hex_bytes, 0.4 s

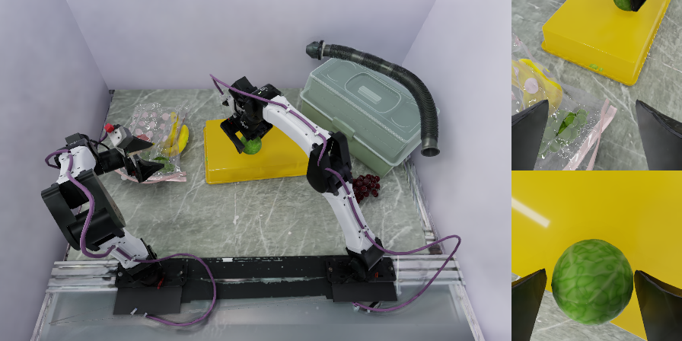R -11 837 606, -25 93 25, 74 2 67, 87. L -292 772 510, 83 19 53, 55 -2 -84, 87. Camera 942, 1 86 51, 100 -1 0

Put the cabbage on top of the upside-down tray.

89F83459D7FB9587FA0C8800800800800800800000
